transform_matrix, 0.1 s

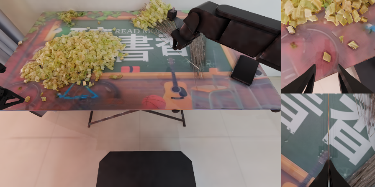R 662 -124 70, 29 22 -93, 61 -79 0, 1. L 435 481 40, 34 -15 -93, -40 -92 1, 40. Base. Camera 220 25 441, 50 0 -87, -1 -100 -1
right matrix: 0.740 0.607 0.290 0.662 0.567 -0.794 0.217 -0.124 0.362 0.004 -0.932 0.070; gripper: 0.001
left matrix: 0.852 -0.400 0.337 0.435 -0.370 -0.916 -0.154 0.481 0.370 0.007 -0.929 0.040; gripper: 0.040
base: 0.000 0.000 0.000

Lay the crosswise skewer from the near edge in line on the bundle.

right matrix: 0.816 0.485 0.315 0.683 0.454 -0.875 0.170 -0.149 0.358 0.004 -0.934 0.069; gripper: 0.000
left matrix: 0.852 -0.402 0.336 0.435 -0.371 -0.916 -0.153 0.481 0.370 0.006 -0.929 0.040
